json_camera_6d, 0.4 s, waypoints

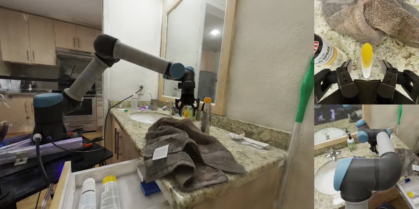R 162 53 702, -12 91 -39, -95 1 32, 58. Camera 234, 5 -99 -13
{"arm": {"position": [0.162, 0.053, 0.702], "rotation": [-0.299, -0.408, -0.863, -0.946, 0.010, 0.324], "gripper": 0.058}}

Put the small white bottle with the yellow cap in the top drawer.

{"arm": {"position": [0.158, 0.073, 0.692], "rotation": [-0.298, -0.403, -0.865, -0.947, 0.012, 0.320], "gripper": 0.018}}
